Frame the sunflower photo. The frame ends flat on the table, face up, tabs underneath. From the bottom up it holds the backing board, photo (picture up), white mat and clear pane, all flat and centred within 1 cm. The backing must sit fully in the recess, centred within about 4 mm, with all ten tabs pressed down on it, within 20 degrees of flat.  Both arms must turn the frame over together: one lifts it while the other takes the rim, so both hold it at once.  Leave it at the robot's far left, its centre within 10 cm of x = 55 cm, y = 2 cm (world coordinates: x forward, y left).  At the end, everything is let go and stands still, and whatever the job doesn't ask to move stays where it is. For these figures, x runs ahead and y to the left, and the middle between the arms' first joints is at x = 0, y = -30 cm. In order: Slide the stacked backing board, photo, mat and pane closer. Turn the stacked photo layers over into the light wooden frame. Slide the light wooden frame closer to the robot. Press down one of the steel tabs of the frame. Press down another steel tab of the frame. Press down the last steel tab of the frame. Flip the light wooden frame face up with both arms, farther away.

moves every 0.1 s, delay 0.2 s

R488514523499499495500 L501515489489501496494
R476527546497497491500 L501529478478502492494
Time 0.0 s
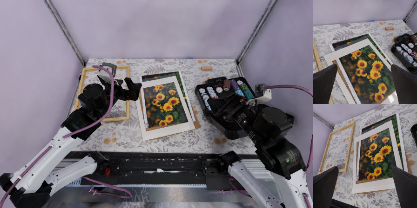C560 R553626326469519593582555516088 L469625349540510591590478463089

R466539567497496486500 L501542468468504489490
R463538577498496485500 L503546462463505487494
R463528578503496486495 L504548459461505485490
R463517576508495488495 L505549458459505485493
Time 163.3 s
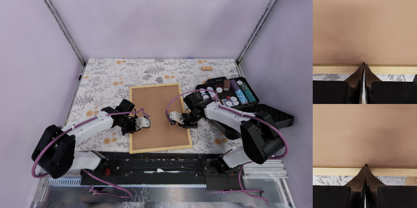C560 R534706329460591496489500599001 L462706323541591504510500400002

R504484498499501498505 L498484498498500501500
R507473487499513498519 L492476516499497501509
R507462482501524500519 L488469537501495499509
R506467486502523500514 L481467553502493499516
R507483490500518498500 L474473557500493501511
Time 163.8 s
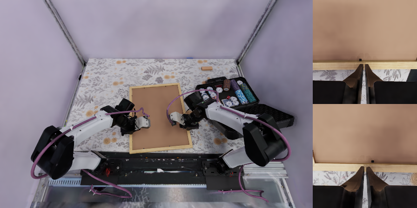C560 R535701326459591498494500600019 L461701325540591504512499401010

R510502494496512495500 L480484535498497502507
R509510496494508494500 L488492516
R508509498496506495500 L495496500498503502500
R506507499497505495500 L498497498498503501500
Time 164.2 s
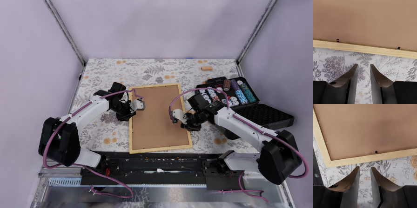C560 R535694323457590504506498600020 L454696340540591509522500402020

R505506500498504496500 L499497500
R504503500499502497500 L499496502
R502501500 L500496502
L500497503
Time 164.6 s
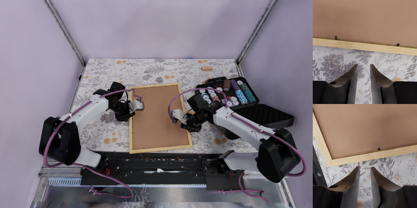C560 R536696323461592504510500599020 L454696338539592507521499402020

hold
hold
hold
hold
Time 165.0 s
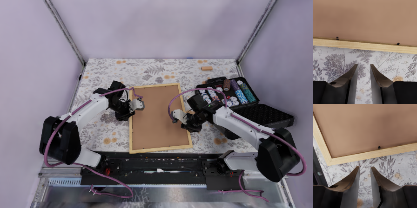C560 R537696323462592504511501599020 L454695339539592506519498402020

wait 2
L507505489501502500492
L515510476501504500492
L515512473501504500494
L517514465500505500494
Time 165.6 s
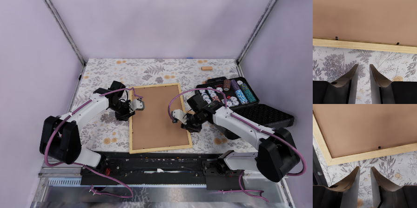C560 R537696323462592503511501599020 L455695338539592506518498402016

L517514468502503500494
L515514472502502500500
L511518477502501501496
L506521487
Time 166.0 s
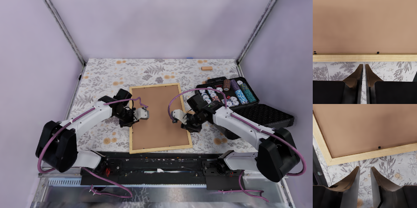C560 R537696323462592503511501599020 L462699326540592500508497400004

L502521493503497501505
L499519497503497501505
L498514502503497501505
L498513503503497502505
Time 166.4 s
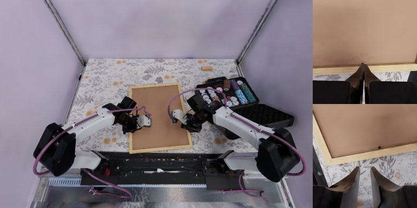C560 R537696323462592503511501599020 L464704322541591499506496400000

L497514501502498502505
L495516499501498503505
L490517493499498506505
L485516490497497508505
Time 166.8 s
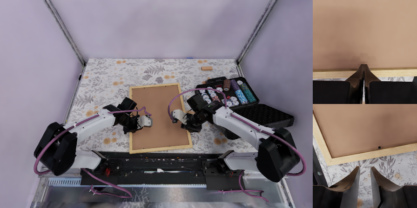C560 R537696323462592503510501599020 L465706323542591501507498400000

L486514490498497507505
L484515487497498508505
L481517485496498509505
L479518483495498511505
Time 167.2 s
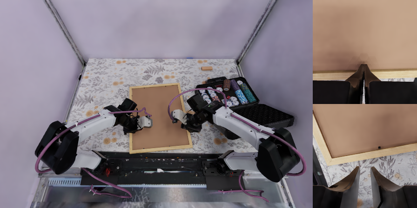C560 R537696323462592503510501599020 L465707323541591501507498400000

L478519482494498511505
L477520480493497512505
L475520479493497512505
L473522477492497513505
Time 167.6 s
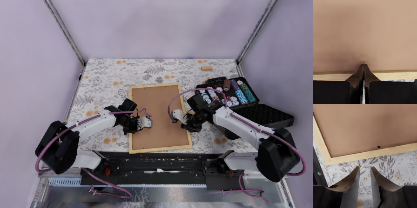C560 R537696323462592503510501599020 L464707323541591501507498400000

L472523475492497514505
L472523475492497514505
L472523476492497514505
L472523475491497514505
L473523475491498514505
L473522476492498514505
L473522476492498513505
L473522477492498513505
L474522477492498513505
L487508488496499507505
L500494500500500500505
L496491501501499501505
L493489501502498501505
L493492500503498501505
L494493501503498501505
L495496502503498501505
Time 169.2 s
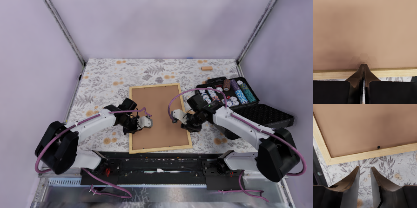C560 R537696323462592503510501599020 L464705322541591500507497400000

L495499501502498502505
L495499502502498502505
L495499502502498502505
L495499502502498502505
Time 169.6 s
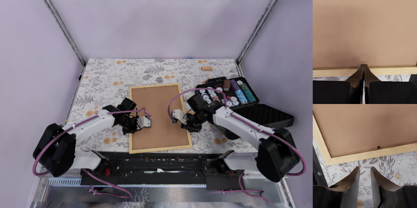C560 R537696323462592503510501599020 L464705322541591500507497400000

L496500502502499502505
L496501501501499501505
L497502500500499501505
L498502499499499500505
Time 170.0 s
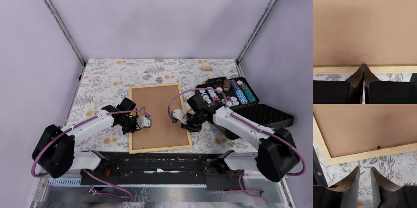C560 R537696323462592503510501599020 L463704322540592503508500400000

L499502498499500500505
L499502498499500500505
L500502498499500500505
L500502498499500500505
L500502498499500500505
L500502498499500500505
L500502498499500500505
L500501498499500500505
L500501499499500500505
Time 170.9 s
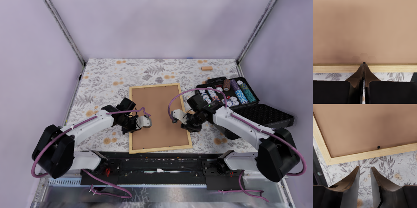C560 R537696323462592503510501599020 L463704323540592503508500400000

L501500499500500500505
L501500499500500500505
L500503500500500500505
L500505501500500500505
L501507501500501500505
L502507503501501499505
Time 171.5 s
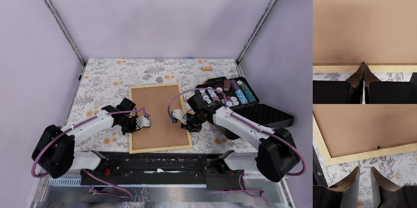C560 R537696323462592503510501599020 L462705322539592503509499400000

L502507504501501499505
L502506504501501499505
L502506504501501499505
L503507504501500499505
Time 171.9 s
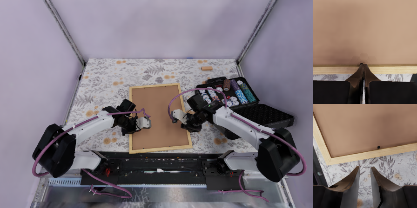C560 R537696323462592503510501599020 L462706322539592502509498400000

L502507504501500499505
L502507504501501499505
L502507504501501499505
L502507504501501499505
L502507504501501499505
L502507504501501499505
L503507504501501499505
L502507504501501499505
L503504504501501499505
L504500504501501499505
L504500504501501500505
L505500504501501500505
L505502504502501500505
L504503505502501499505
L504505505501501500505
L504507505502501500505
L504507505502501499505
L504507505502501500505
L504507505502501500505
L504507505502501500505
L504507505502501500505
L504507505502501500505
L504507505502501500505
L504507504502501500505
L504501506502502500505
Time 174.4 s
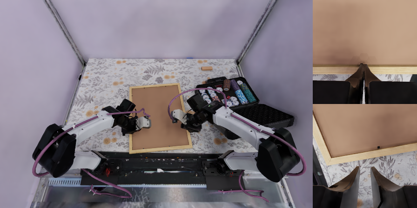C560 R537696323462592503510501599020 L462706322539592502510498401000

L504495508502502500505
L505493508502502500505
L506491508502502500505
L506492508502502499505
L506492508502502499505
L505496507502502499505
L506499507502502499505
L506501507502502499505
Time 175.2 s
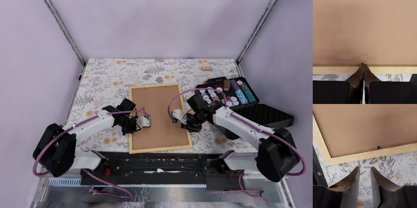C560 R537696323462592503510501599020 L462706322539592502510497401000

L506502507502502499505
L506503507503502499505
L505504507502502499505
L504505506502502499505
